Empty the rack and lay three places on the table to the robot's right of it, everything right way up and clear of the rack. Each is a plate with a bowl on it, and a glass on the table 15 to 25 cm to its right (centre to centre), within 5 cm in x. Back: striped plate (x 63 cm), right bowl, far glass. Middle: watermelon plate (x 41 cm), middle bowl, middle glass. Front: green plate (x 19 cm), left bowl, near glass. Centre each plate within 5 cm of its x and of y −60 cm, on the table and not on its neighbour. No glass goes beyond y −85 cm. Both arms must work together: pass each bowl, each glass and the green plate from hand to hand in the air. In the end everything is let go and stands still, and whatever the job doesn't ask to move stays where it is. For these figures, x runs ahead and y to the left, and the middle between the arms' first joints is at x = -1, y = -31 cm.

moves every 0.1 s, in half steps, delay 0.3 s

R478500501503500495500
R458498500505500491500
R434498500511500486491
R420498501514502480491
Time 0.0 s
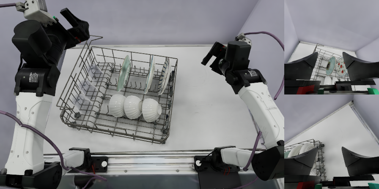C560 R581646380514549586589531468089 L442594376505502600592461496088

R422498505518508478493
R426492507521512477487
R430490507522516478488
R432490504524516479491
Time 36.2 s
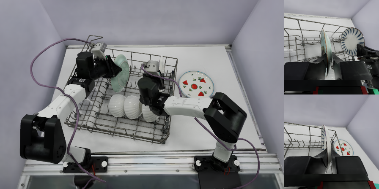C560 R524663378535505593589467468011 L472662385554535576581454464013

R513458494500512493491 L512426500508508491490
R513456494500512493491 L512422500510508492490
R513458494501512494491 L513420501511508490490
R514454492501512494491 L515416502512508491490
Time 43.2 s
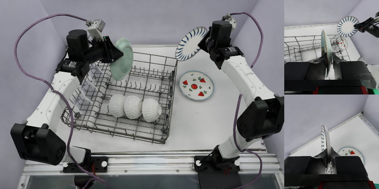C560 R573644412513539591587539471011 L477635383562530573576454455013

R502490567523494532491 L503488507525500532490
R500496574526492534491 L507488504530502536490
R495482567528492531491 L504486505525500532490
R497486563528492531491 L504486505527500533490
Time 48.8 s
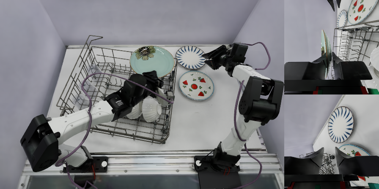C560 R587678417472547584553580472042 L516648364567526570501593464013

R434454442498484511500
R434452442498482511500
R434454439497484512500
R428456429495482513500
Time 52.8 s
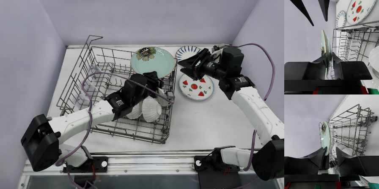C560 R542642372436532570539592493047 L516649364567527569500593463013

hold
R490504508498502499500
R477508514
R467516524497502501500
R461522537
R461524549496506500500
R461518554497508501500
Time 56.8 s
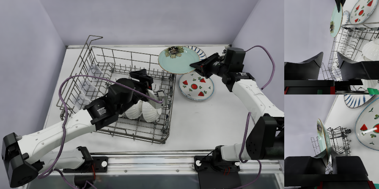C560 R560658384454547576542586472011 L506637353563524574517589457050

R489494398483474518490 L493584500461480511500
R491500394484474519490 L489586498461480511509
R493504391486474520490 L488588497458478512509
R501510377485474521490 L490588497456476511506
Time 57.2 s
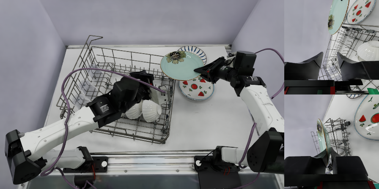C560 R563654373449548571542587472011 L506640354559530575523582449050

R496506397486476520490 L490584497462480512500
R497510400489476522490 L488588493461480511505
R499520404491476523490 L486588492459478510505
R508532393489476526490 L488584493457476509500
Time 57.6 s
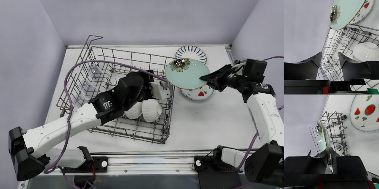C560 R568654362446549569542586472011 L506642354554537576531575442058

R499522408490480524490 L487580495462480512500
R498524417492480525490 L485584491460480513500
R498528422494480529490 L483586490460478513500
R509534419496482535490 L483586490456474511500
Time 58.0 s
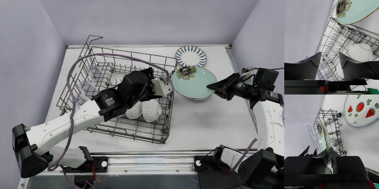C560 R576658353446549569543586472011 L506644354550543575538567436062

R500526430493484535490 L480582490462478512500
R495530439496484537490 L478582489461478514509
R490530443500484539490 L476582490460476513509
R499534443503490541490 L477580491458474512506
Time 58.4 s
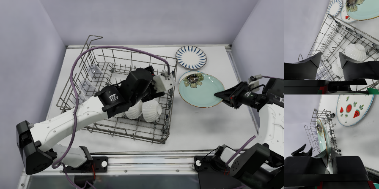C560 R585664347449551569546584473011 L507646353547550573545557432062

R489520452502492543490 L477580491462478512500
R482518456506492541490 L478584487461478514500
R476518458510494541490 L476582486460476513505
R480528455510498541490 L478580487456474511500
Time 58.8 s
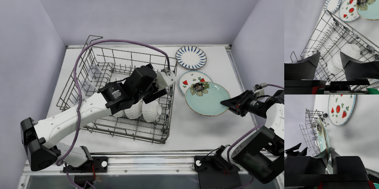C560 R594674342449552568549583473011 L507648353544556571552548430071

R471516462508500545490 L477578488460478513500
R465516465510500541490 L473580486460476513500
R460518465511500539490 L475580483457476514500
R463532461511502539490 L476580481455474513500
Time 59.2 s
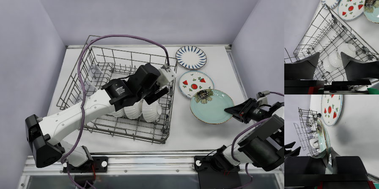C560 R601684337450552569553582476011 L508651352540561568560539430075

R460518469510506541490 L476576481460478513500
R457520474511504537490 L473580479458476512509
R449524476510504534490 L474580477453474512509
R447528475508504537490 L476576478453474512506
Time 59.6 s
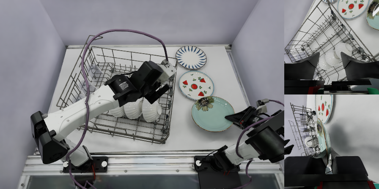C560 R605694332450551570555581480011 L508653352536567565567530432075

R444532481506506541490 L478580475449468511505
R443530489503506541490 L476586470443466510505
R444534492504504537490 L477586465438462510500
R450540494500502531490 L475586464437458509500
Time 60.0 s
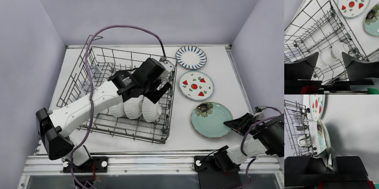C560 R606703329451550571558580484011 L509655351533573560574519436084

R457526490500500523490 L475584460434458509500
R460512490498498520490 L476582455434458509500
R459504487495498513514 L476578455432458508500
R460510485493498508500 L474576454432458508500
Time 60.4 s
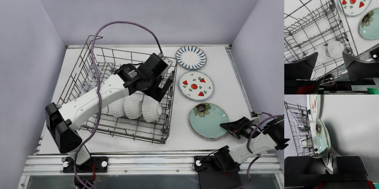C560 R604710329448542574548586484011 L510659350529581551584504445088

R462512486493498503510 L475576452431458510500
R466522482490494494500 L478576452433458511500
R471522483487492483505 L477582453439464512500
R475518480484492476507 L476586455445470514500
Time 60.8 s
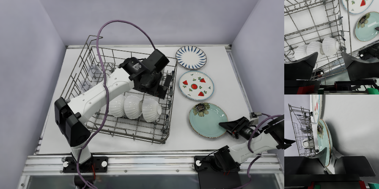C560 R603709330450539577546588486021 L512662349527589537591488461088

R483516478482492468513 L471574459456478516500
R491518476478496466509 L468568464463484520500
R502510473478498478514 L465566465466490522500
R500506469476500490510 L462566466470492524500
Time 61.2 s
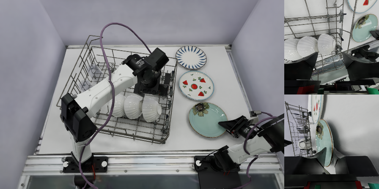C560 R603708331454543578556582488026 L514666347527592527595479477088

R493500465476500505507 L461566467470494524500
R487500467477498512500 L460566469471494525500
R477494468479498515500 L462560470472496523500
R462488470482498522500 L467544473479498520500
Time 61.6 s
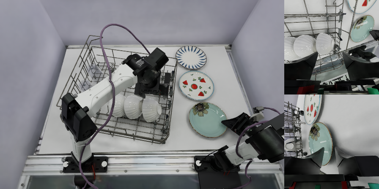C560 R609707331465553577573567487041 L514667346528593525595476481088

R452484471485498528500 L476518478486500512500
R453480474487498530500 L486500485494500506500
R453476477489498531500 L493494491
R452476478489498531500 L497494498
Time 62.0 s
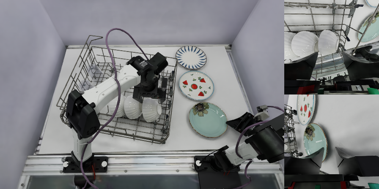C560 R614707330470559575578560484042 L511675344519597515597483485088

R448480478489498531500 L500492500
R445484479489500531500 L502492501
R445488479489500531500 L503492502
R445490479490500529500 L502492504
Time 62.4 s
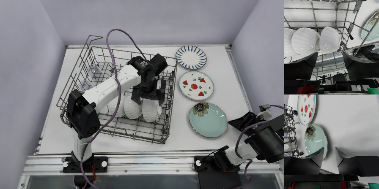C560 R616705330470560574578560484042 L509675342517598512598485486088

R445492479490500532500 L501494503
R446492482491500530500 L501494503
R447492483491500530500 L503494502
R454494484492500525500 L503494502
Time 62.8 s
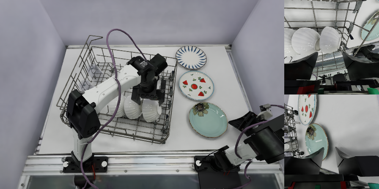C560 R616704329469560574578560483042 L509675342516598512598485486088

R459494487494500522500 L501494503
R467496489496500519500 L501494503
R472496493498500515500 L501494503
R480498495498500511500 L503494502
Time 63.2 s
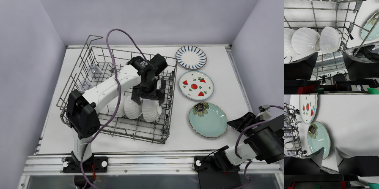C560 R613703328466560572575564482042 L509675342516598512598485486088

R485500498500500507500 L503496502
R493500500
hold
hold
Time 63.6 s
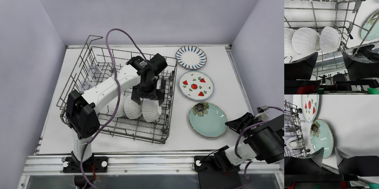C560 R610703327462559571570568481042 L509675342517598512598485486088

R503500502
R504502500
R504502500
R504502500
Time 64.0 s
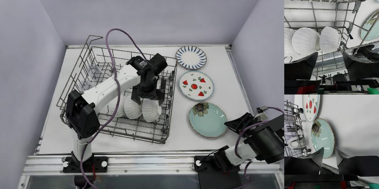C560 R609703327462558572570569481042 L509675342517598513598485486088

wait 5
L500506500
L500512500
L500516500
L498524496
L494526494
L495528492
L496526495497498501500
L494528494
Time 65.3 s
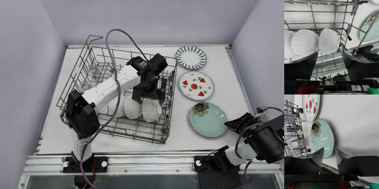C560 R609703327462558572570569481042 L510676343518597514598484485088

L494528494
L495524492
L499520495
L501516494
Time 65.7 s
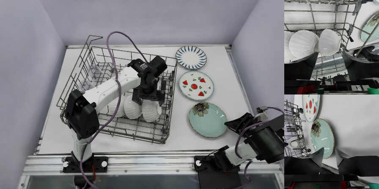C560 R609703327462558572570569481042 L510678343518597514598484485088

L505514491
L509514489
L512516491
L515516490
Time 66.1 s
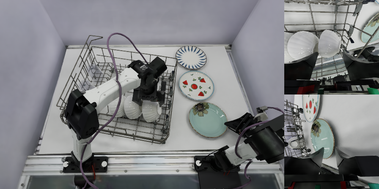C560 R609703327462558572570569481042 L510680343519597514598483486088

L521516489
L523518488
L527518490
L526522492
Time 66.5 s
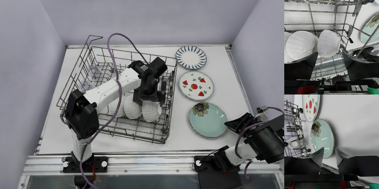C560 R609703327462558572570569481042 L511680343519597514598483487088

L520530493
L515538495495500504500
L510542494497500505500
L510548494497500505500
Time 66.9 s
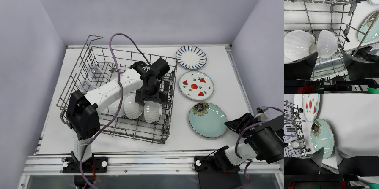C560 R609703327462558572570569481042 L514679342521597515597481486088

L507550492494500506500
L504554489493500508492
L504554489493500508492
L503558488492500509494
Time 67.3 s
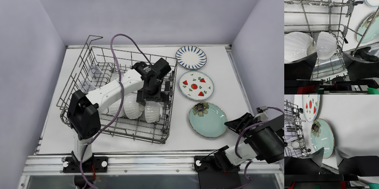C560 R609703327462558572570569481042 L515679343522596516597480486088

L503560488492500509500
L503556488492500509500
L501554487492500509500
L499548486492500509500
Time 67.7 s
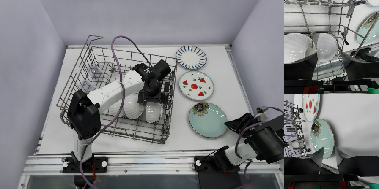C560 R609703327462558572570569481042 L516681343522596516597480487081

L499546486492502509500
L499544486492502509500
L498542485492502509500
L497538486492500509500
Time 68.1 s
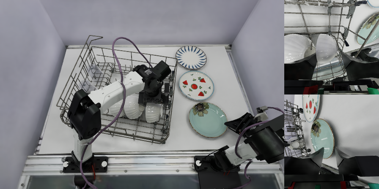C560 R609703327462558572570569481042 L516683343523596516597479487081

L496526491496500507500
L498508499
hold
L499496502
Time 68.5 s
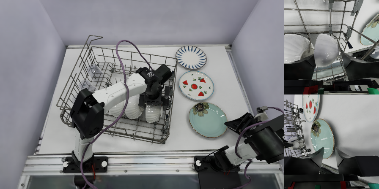C560 R609703327462558572570569481042 L516688341519597513598482487081

L499496502
L499496502
L499496502
L499496502
L499496502
L499496502
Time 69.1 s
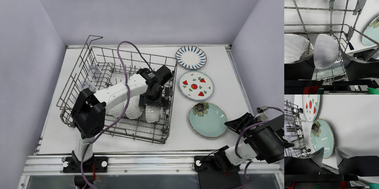C560 R609703327462558572570569481042 L516689341519597513598483487081

L500496500
L500496500
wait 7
L500496500500500500460
L500496500500500500460
L500496500500500500471
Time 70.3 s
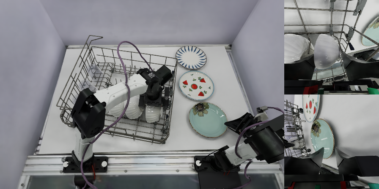C560 R609703327462558572570569481042 L516689341518597513598483487081

L491498499498498503477
L491498499498498503477
L491498499498498503477
L491492499497498498490
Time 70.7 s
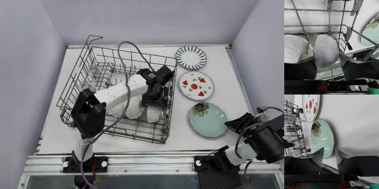C560 R609703327462558572570569481042 L517689341520597514597482486064

L490486501497498493490
L491484499496500491490
L492482498496500484490
L490482497494502478490
L490484497494502475490
L492484498495502474490
L495484497495504474490
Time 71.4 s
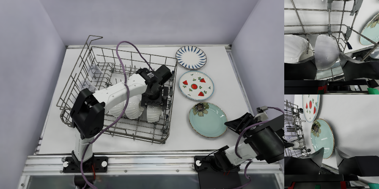C560 R609703327462558572570569481042 L517688341522597513597479487064

L493486496495504474490
L494484494494506471490
L494484494494506471490
L496484495494506471490
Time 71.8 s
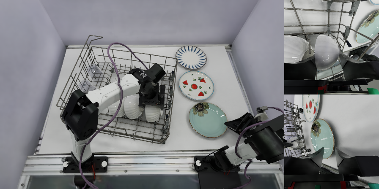C560 R609703327462558572570569481042 L516687342532594511594469489064

L497484493494506471490
L499484495495506469490
L499482495495506469490
L500482493495506469490
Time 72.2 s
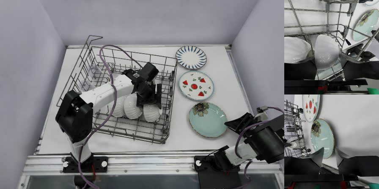C560 R609703327462558572570569481042 L515686342542590509591459490064

L502480492494508466490
L501480491494508466490
L501482491494508466490
L500484493494508466490
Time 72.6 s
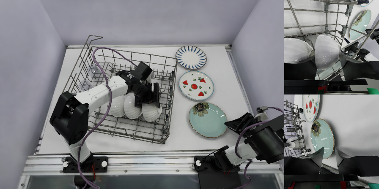C560 R609703327462558572570569481042 L514685342551586508586449491064

L499486495493508468490
L498488496493506468490
L498488496495506469490
L495486497495506469490
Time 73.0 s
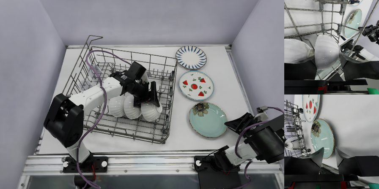C560 R609703327462558572570569481042 L513683342562578506579439492064

L495486497495506469490
L497484498496506472490
L498484499496506472490
L498486499498506476490
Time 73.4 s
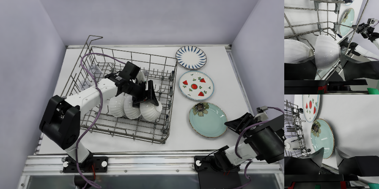C560 R609703327462558572570569481042 L512680342571571504571430493064

L501482498499506478490
L501480498501504482490
L504476498502506485490
L505472496502506485490
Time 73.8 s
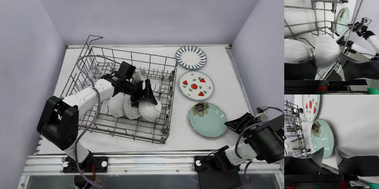C560 R609703327462558572570569481042 L511678342576565502565424496064

L507466497502506485490
L508460495503506483490
L508458498503506483490
L508452498503508483490
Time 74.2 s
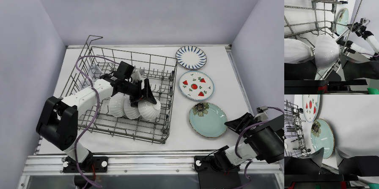C560 R609703327462558572570569481042 L511678342577564502564423497064

L508448498503508483490
L508446498503508483490
L508442498504508481490
L509442496504508481490
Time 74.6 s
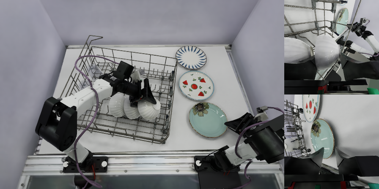C560 R609703327462558572570569481042 L510677342577564503564423497064

L511440497504508481490
L511446497504508481490
L513452498504508481490
L513456498504508481490
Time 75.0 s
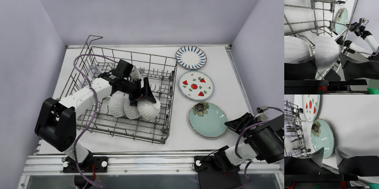C560 R609703327462558572570569481042 L510675342577564503564423497064

L513456498504508481490
L513456498504508481490
L513456498504508481490
L513458498504508481490
L513466498505508484490
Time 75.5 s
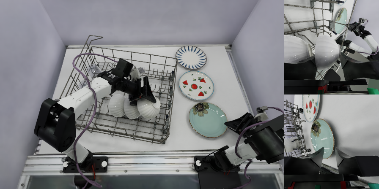C560 R609703327462558572570569481042 L510674342577564502564423497064

L510476499504506489490
L509488501502504492490
L507496504503502495490
L504498505
